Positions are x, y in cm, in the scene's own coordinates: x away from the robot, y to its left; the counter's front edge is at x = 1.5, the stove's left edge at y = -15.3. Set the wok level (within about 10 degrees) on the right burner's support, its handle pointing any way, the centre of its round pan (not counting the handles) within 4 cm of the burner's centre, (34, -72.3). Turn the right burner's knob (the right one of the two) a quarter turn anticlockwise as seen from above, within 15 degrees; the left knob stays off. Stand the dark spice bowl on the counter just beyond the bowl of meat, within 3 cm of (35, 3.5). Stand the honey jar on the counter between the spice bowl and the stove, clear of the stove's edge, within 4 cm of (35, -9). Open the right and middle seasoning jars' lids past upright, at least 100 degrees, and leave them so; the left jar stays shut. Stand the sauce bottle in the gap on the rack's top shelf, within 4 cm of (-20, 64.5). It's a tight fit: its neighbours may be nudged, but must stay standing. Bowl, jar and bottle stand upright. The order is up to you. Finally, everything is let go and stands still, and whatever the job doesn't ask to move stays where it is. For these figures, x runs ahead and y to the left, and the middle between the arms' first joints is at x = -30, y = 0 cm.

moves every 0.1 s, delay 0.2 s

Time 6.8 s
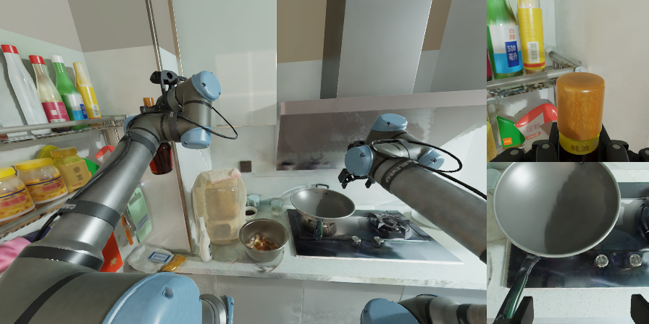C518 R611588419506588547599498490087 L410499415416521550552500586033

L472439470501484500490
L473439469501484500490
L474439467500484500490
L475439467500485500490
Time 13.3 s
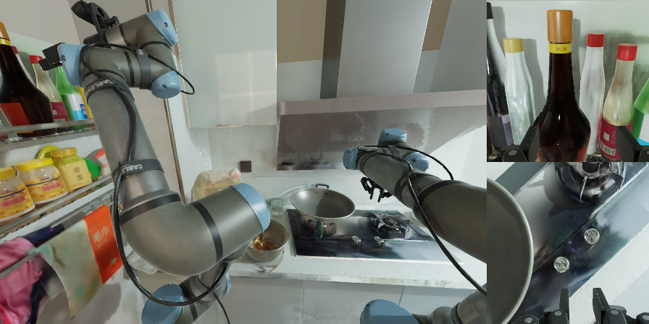C518 R648611431515597521561508421025 L377477382403524503503500600071

R537532512495525507500 L500569514501498496500
R535537512495525507500 L498569516501496496500
R528550511495525507500 L494568517500494496500
R524557511495524506500 L492567518500493495500
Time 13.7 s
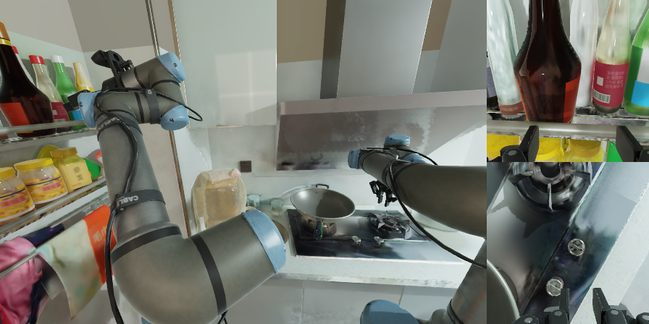C518 R661623435511599511532506406025 L378502387404528502502499600071

R514565508495521505500 L492557515500494496500
R508568505496518505500 L493548513500495497500
R502569503497515504500 L496526507
R501568503497514504500 L498512504
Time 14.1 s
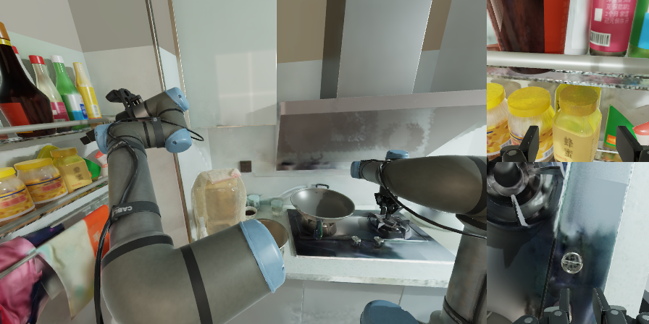C518 R668644439507600502506502400025 L375523392406533495495499600071

R500556502497511503500
R500546502498509502500
R501534500499504501500
R500530500
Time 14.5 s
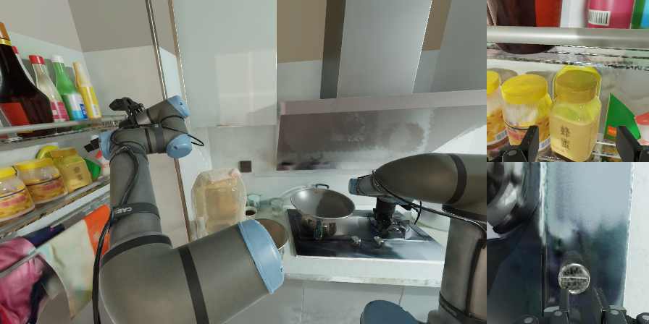C518 R668665440503600499491499400025 L375526393406534494493500600071

R500517499
R500508500
hold
hold
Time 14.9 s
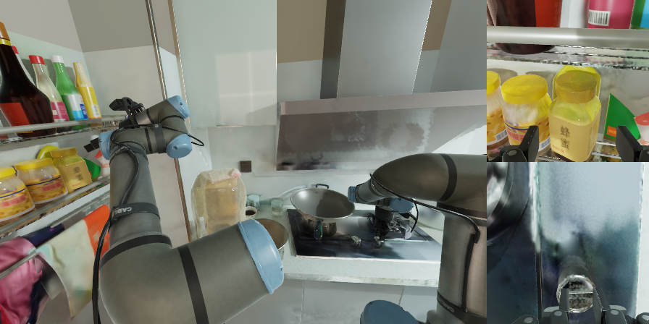C518 R668672440503600498490499401025 L375526393406534494493500600071

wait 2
R500501500
R500502500
R501503501
R501503501
R501502501
R500502501
R500502500
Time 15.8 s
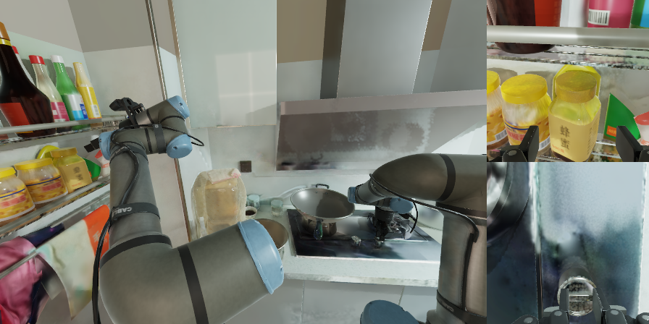C518 R668673440502600498489498401025 L375526393406534494493500600071

R500502500
hold
hold
hold
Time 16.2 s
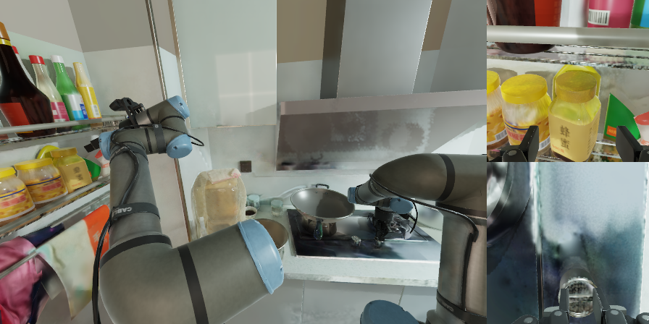C518 R668674440503600498489499401025 L375526393406534494493500600071

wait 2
R500502499
R500502499500493500500
R500502499500485500500
R500502499500479500500
R499502499499478500500
R499502499499478500500
R499502498499478501500
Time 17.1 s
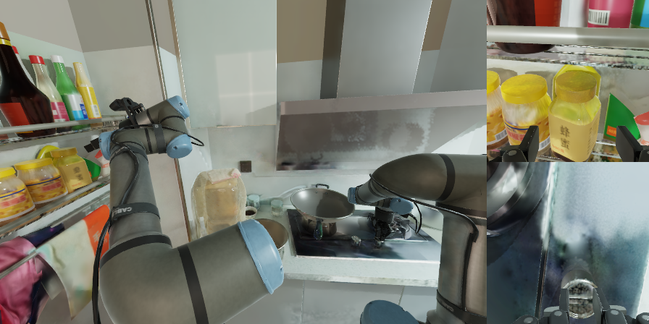C518 R669674441503600500511499401025 L375526393406534494493500600071

R499502499499479501500
R499502499499479500500
R500502499499479500500
R500502499500478500500
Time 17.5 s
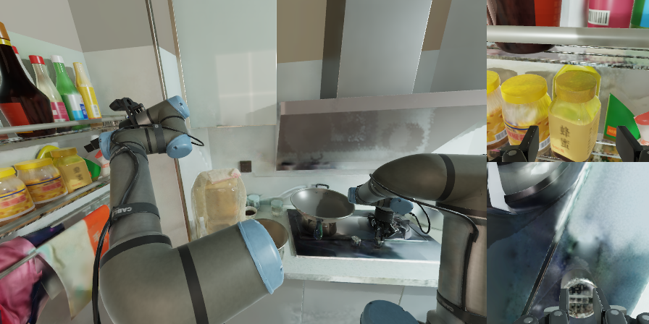C518 R668674441503600500537499407025 L375526393406534494493500600071

R499502498499478500500
R499502498499478500500
R499502498499478500500
R499502498499479500500
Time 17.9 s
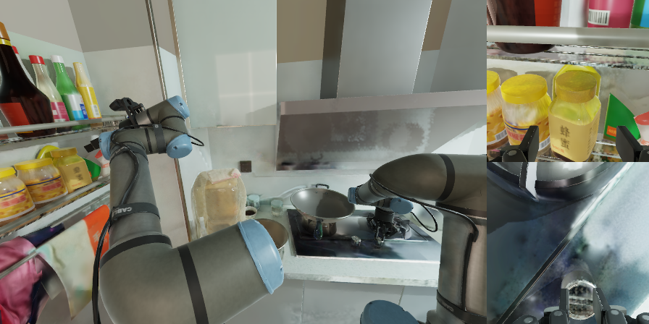C518 R669674441503600501561499421025 L375526393406534494493500600071

R499502498499479500500
R499502498499479500500
R499502497499478500500
R499502497499478500500
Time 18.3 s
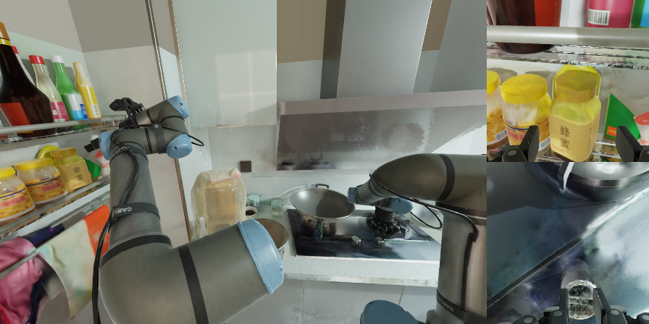C518 R668674441503600502580499440025 L375526393406534494493500600071

R500502497499478500500
R500502498499479500500
R500502498499479500500
R500502498499479500500
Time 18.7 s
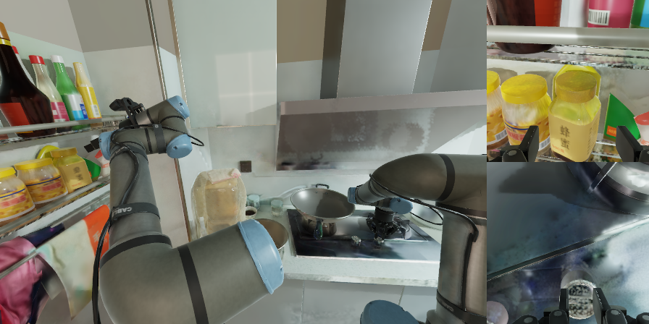C518 R668674441502600502593499464025 L375526393406534494493500600071

R500502498499478500500
R500502498499478500500
R500498498499486500500
R500495498499494500500
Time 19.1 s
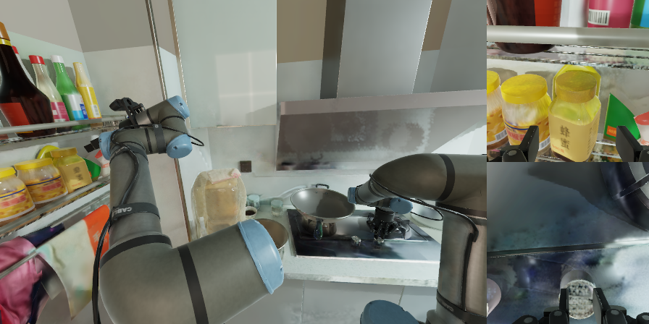C518 R668674441502600503600499490025 L375526393406534494493500600071

R500495498
R501495500
R501497501
R501497501
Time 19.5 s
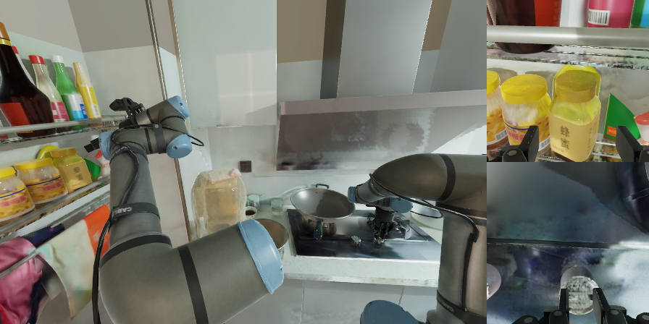C518 R668673441501600502600499496025 L375526393406534494493500600071

R500498501
hold
hold
hold
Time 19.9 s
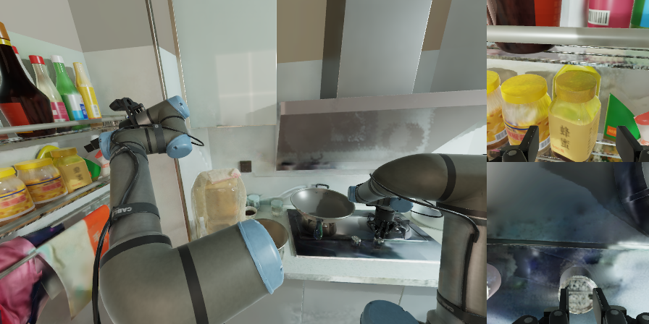C518 R668672441501600502600499496025 L375526393406534494493500600071

hold
R500485500
R500470500
R500447500
R499437500
R489430498501502496540
